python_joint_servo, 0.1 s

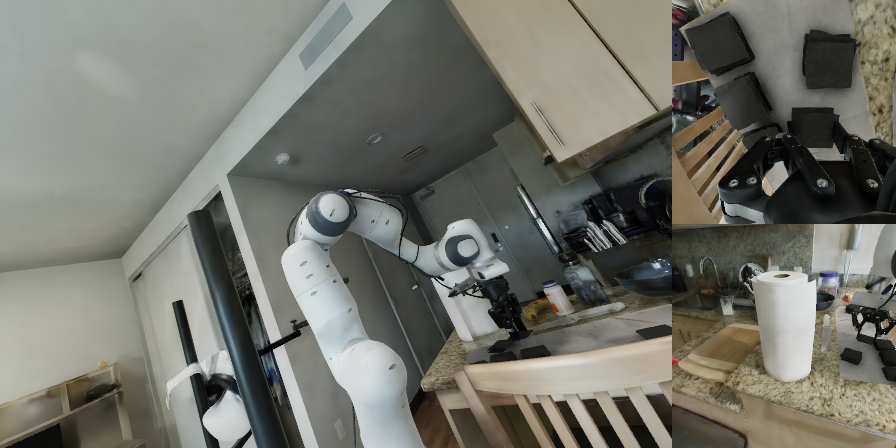R joints -5 -9 8 -139 2 131 76, 473 30 49, 1 1 -100, 97 25 1, 49. Camera -203 -599 346, 41 89 22, 87 -31 -38
arm.servo_j([-0.083, -0.149, 0.142, -2.424, 0.036, 2.288, 1.332])
arm.gripper.move(0.049)

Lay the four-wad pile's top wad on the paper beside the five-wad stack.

arm.servo_j([-0.122, -0.156, 0.080, -2.423, 0.018, 2.267, 1.132])
arm.gripper.move(0.038)
